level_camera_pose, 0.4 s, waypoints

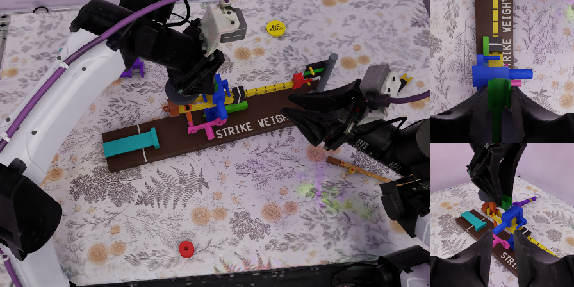R 119 548 322, -85 -17 50, 50 0 87, 26. L -16 600 404, 70 70 17, 26 -2 -97, 25. Camera 813, -1 91 42, 100 1 0
R530637331415483550550500587026 L496650351570570517526498403025

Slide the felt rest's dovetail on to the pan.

R530637331415483549550500587026 L496646352571567521527502404000
